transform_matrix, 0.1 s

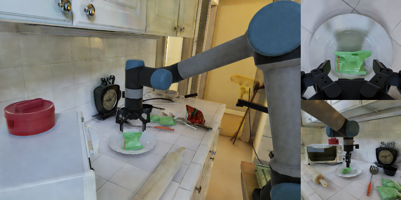R 552 -236 71, -1 0 -100, -98 -17 1, 85. Camera 496 523 461, -2 -95 -31, -100 0 6
matrix: 0.173 -0.985 -0.007 0.552 -0.985 -0.173 -0.001 -0.236 0.000 0.007 -1.000 0.071; gripper: 0.085

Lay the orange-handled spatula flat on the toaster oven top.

matrix: 0.174 -0.985 -0.002 0.554 -0.985 -0.174 -0.003 -0.236 0.003 0.003 -1.000 0.095
